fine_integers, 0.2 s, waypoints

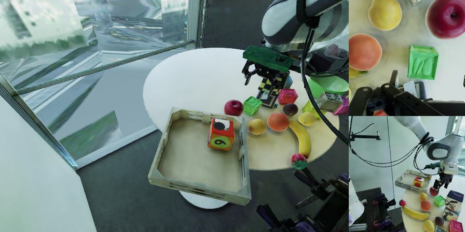R 581 -112 120, -1 0 -100, 98 21 0, 88. Camera 315 448 518, 58 -38 -72, -55 -84 0
58053,-11163,11977,-19648,-24413,1,8760

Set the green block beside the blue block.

57571,-11015,10547,-20122,-24133,-3,8760
